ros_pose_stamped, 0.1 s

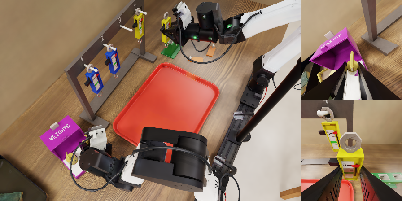R 396 -188 211, 94 -2 -34, -2 -100 1, 36. L 436 308 64, 88 -21 -43, -41 -80 -44, 24. Camera 110 415 794, 26 -44 -86, -86 -51 0
right_pose: {position: {x: 0.3957, y: -0.1878, z: 0.2113}, orientation: {x: 0.818, y: -0.004, z: 0.574, w: 0.010}}
right_gripper: {position: 0.0361}
left_pose: {position: {x: 0.4362, y: 0.3085, z: 0.0642}, orientation: {x: -0.787, y: 0.311, z: -0.527, w: 0.074}}
left_gripper: {position: 0.0243}

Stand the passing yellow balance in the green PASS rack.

right_pose: {position: {x: 0.3860, y: -0.1979, z: 0.2057}, orientation: {x: 0.821, y: 0.003, z: 0.571, w: 0.004}}
right_gripper: {position: 0.0257}
left_pose: {position: {x: 0.4362, y: 0.3085, z: 0.0642}, orientation: {x: -0.787, y: 0.312, z: -0.527, w: 0.074}}
left_gripper: {position: 0.0207}
